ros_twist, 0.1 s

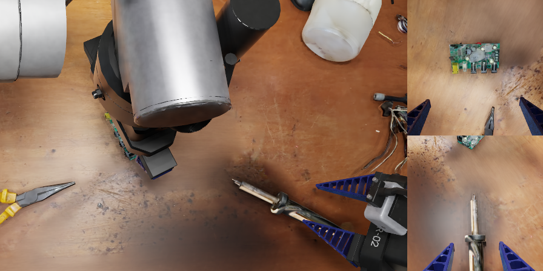R 179 -113 92, 33 62 -71, 89 -46 0, 48. L 290 127 91, 1 0 -100, -91 -42 -1, 95. Camera 156 170 689, 18 -23 -96, -6 -97 22

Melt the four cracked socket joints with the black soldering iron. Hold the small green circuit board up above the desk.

finished: true
